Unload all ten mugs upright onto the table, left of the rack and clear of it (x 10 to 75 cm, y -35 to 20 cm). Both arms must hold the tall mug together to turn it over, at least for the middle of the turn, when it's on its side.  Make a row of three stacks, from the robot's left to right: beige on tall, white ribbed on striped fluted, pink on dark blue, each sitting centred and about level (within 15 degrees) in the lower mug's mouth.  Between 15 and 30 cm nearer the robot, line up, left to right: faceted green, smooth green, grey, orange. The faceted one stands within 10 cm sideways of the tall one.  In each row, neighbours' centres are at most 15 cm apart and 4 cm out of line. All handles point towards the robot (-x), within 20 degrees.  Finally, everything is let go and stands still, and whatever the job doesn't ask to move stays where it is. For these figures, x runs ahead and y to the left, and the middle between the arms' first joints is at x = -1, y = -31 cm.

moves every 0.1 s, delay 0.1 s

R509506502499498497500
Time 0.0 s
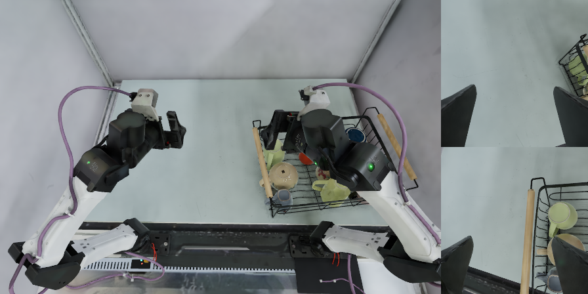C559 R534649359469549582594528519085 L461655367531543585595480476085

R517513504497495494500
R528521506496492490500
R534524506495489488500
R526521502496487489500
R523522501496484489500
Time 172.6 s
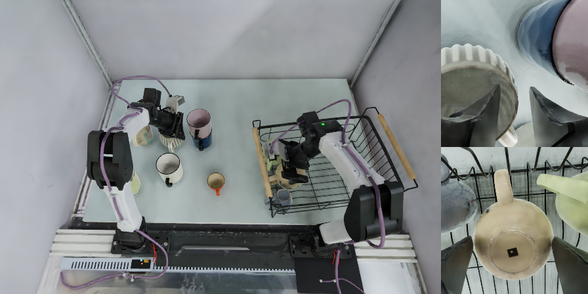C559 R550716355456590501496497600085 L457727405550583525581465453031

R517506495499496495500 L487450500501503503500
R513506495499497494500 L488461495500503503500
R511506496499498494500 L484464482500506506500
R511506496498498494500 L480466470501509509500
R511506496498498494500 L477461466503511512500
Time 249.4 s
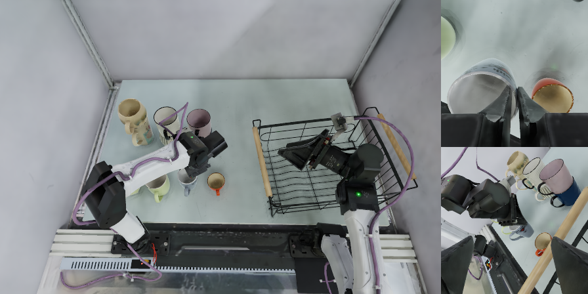C559 R539660353419502559546565561083 L469716360476589539587502550005

L496498502502500502495
L498499501
hold
hold
hold
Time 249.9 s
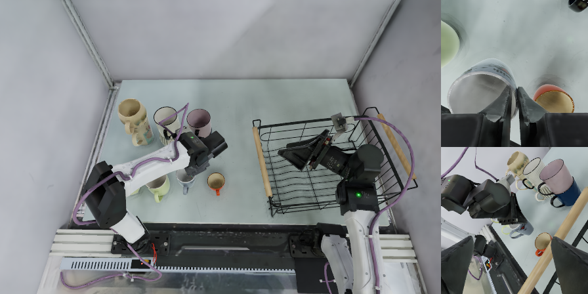C559 R539660353419502559546565561083 L468715362473587542586502551005

L499506499503500502495
L499512498508500503495
L499516499510500504495
L502514503512500502495
L504506508512499500495
L504504510510498498495
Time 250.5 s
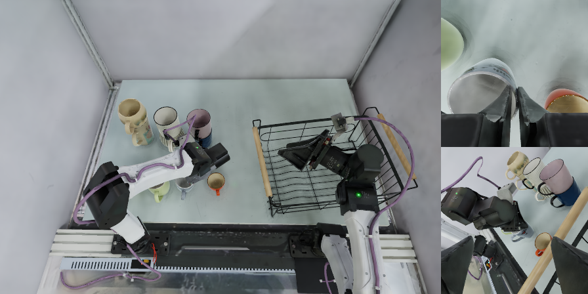C559 R539660353419502559546565561083 L467721359469583545587507549005

L504504508507498498495
L503506507505498498495
L503504506504499498495
L503505505503499498495
L503506504503499499495
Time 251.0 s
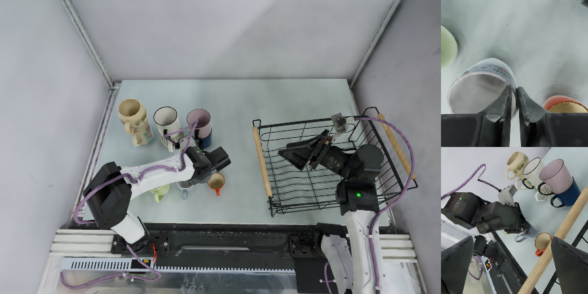C559 R539660353419502559546565561083 L467723360469580550587503550005

L502505504
L502504504
L502504503
L502504503
L502504503
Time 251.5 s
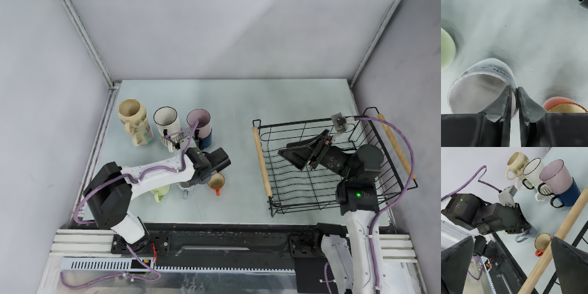C559 R539660353419502559546564561083 L467723360469580551587502550005

L502504503
L501504502
L501504501
L501504500
L501504500
L501504499
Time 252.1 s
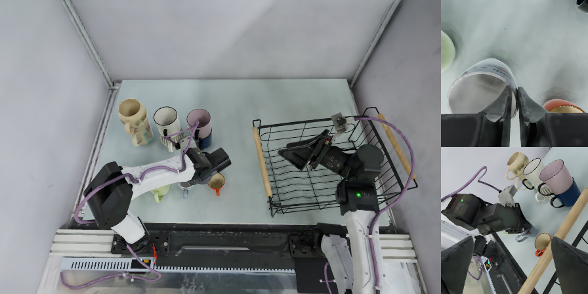C559 R539660353419502559546564561083 L467723361468579553587502550005

L501504499
L501503499499500499527
L500502499499500499527
L500500498499500500524
L500496498
L501483498
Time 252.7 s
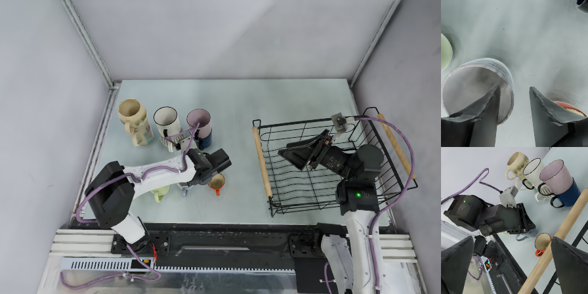C559 R539660353419502559546564561083 L468725362468578553586501550031

L500471498
L491457500
L483445502
L469447502499499499500
L457452502499498499500
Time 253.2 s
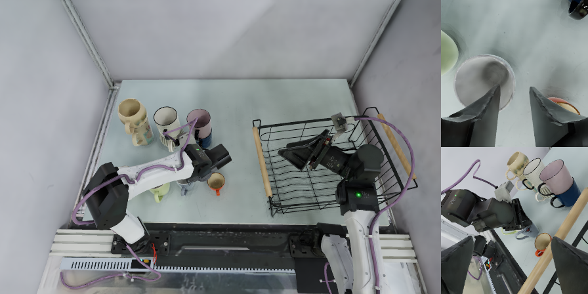C559 R539660353419502559546564561083 L467717362468578554586500551031

L453461501
L453467499497500501500
L454472498497501501500
L454477496496501502500
L454480494496501501500
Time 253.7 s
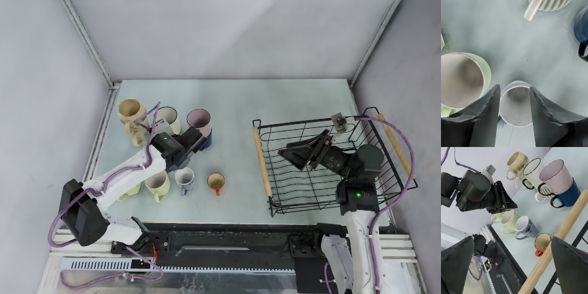C559 R539660353419502559546564561083 L450704366465577554582497557031

L455481493496502501500
L457482493496502500500
L458482493496502500500
L459483493497503499500
L461483494498503498500
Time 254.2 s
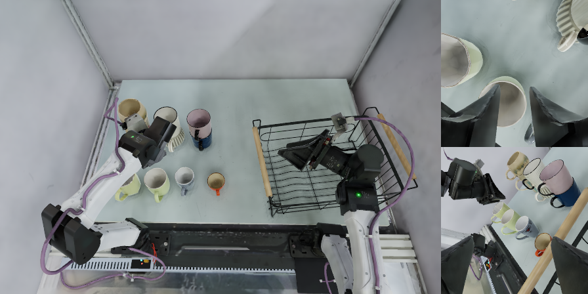C559 R539660353419502559546564561083 L431697366459576551578501562031

L463482495499504498500
L465481497501504498500
L466481498501505498500
L466479499503505498500
L466477500504505498500
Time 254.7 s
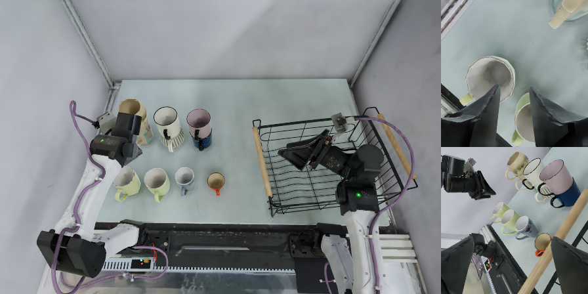C559 R539660353419502559546564561083 L412693364455577546574503567031

L470476502506506498500
L481477505506507498500
L486476507508508499500
L489475508508508499500
L487473508509506499500
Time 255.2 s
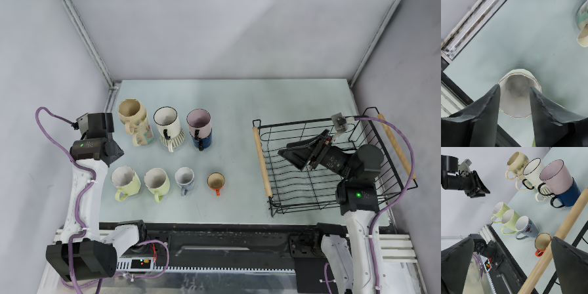C559 R539660353419502559546564561083 L400692362453578543572505569031

L489473508510506499500
L492473509510506499500
L494475509510506499500
L495474509510506500500
L495474509510506500500
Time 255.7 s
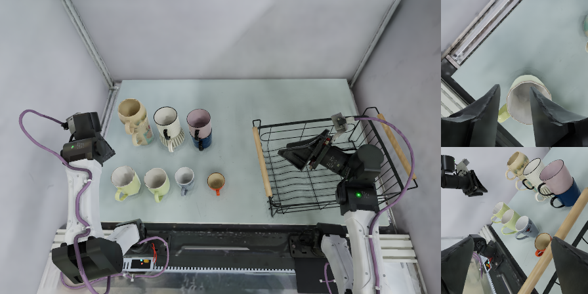C559 R539660353419502559546564561083 L394690361453578543571505570031

L495474509510505500500
L495474509510505500500
L498475510510505500500
L501477510510506500500
L502478510510506500500
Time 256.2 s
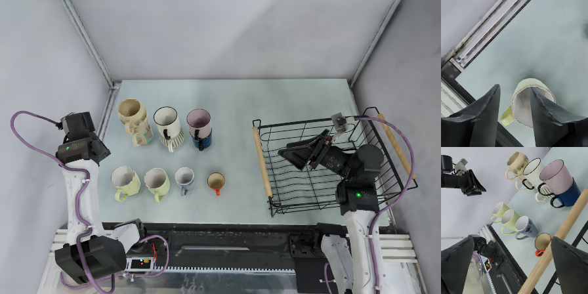C559 R539660353419502559546564561083 L391689361453577543571504570031

L502478510509505500500
L502478509509505500500
L503478509509505500500
L502481508508504500500
L502486505506503500500
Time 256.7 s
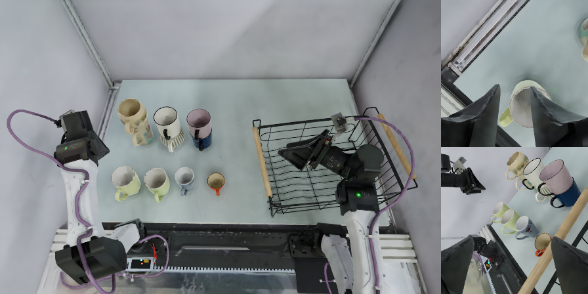C559 R539660353419502559546564561083 L391686363455575548573501568031

L501493503503502500500
L501499501
hold
hold
hold
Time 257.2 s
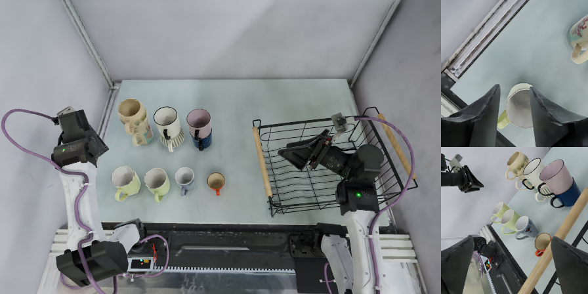C559 R539660353419502559546564561083 L392683364456573552575498566031

hold
hold
hold
hold
hold
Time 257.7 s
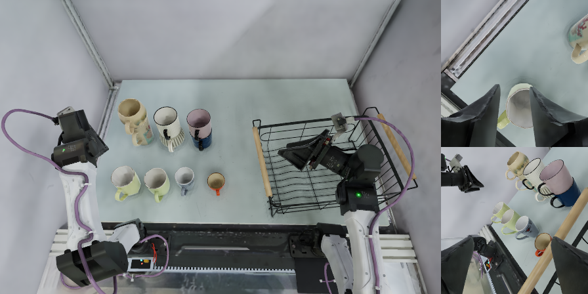C559 R539660353419502559546564561083 L392683364456573552575498566031

hold
hold
hold
hold
hold
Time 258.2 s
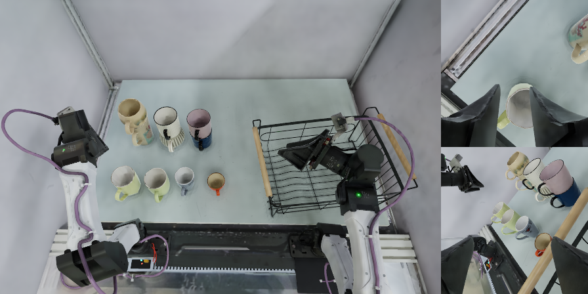C559 R539660353419502559546564561083 L392683364456573552575498566031

done
